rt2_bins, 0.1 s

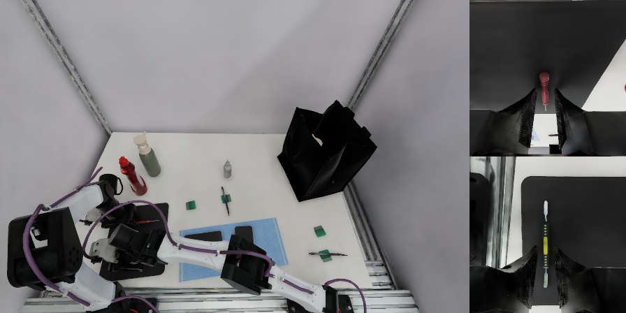R 131 310 36, -8 69 -72, 99 11 0, 24. L 283 337 19, 1 0 -100, 99 11 1, 23. Camera -49 -19 842, 62 -3 -79, -2 -100 2

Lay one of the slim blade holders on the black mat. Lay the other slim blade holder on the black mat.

0 130 118 138 126 129 114 183 128 125 142 131 125 122 183
